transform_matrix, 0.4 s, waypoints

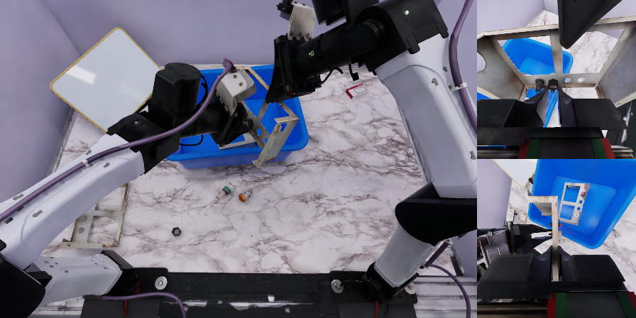R 334 -37 317, 37 56 -75, 44 -81 -38, 11. L 319 22 234, 46 -79 -40, -86 -51 0, 20. Camera -24 32 715, 47 0 -89, 1 -100 1
right matrix: 0.817 0.445 0.368 0.334 0.191 -0.810 0.555 -0.037 0.545 -0.383 -0.746 0.317; gripper: 0.011
left matrix: 0.203 -0.862 0.464 0.319 -0.344 -0.506 -0.791 0.022 0.917 0.001 -0.399 0.234; gripper: 0.020

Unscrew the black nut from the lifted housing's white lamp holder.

right matrix: 0.820 0.444 0.360 0.333 0.192 -0.807 0.558 -0.036 0.539 -0.389 -0.748 0.316; gripper: 0.000
left matrix: 0.774 -0.455 0.440 0.319 0.117 -0.580 -0.806 0.025 0.622 0.675 -0.396 0.235; gripper: 0.000
